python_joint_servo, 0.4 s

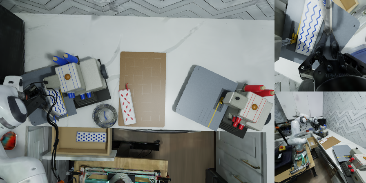R joints 67 27 -31 -87 13 111 -13, 504 462 100, 0 -1 -100, -73 69 0, 52. Camera 536 -60 1147, 3 0 -100, 7 -100 0
arm.servo_j([1.176, 0.479, -0.538, -1.511, 0.229, 1.934, -0.223])
arm.gripper.move(0.052)

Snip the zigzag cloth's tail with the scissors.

arm.servo_j([1.203, 0.376, -0.560, -1.531, 0.184, 1.871, -0.150])
arm.gripper.move(0.013)
